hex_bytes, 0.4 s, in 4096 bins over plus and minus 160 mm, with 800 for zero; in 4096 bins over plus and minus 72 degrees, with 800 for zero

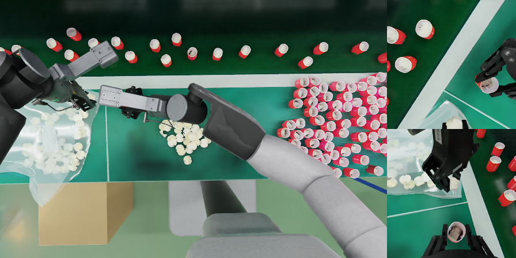R -199 671 80, -74 66 15, 19 0 98, 28. L -293 658 88, 0 100 0, 58 0 -81, 25. Camera 731, 1 100 0, 100 -1 0

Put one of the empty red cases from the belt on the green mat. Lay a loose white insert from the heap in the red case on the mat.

7427EB8AA803801804C34800800800800800800BE8
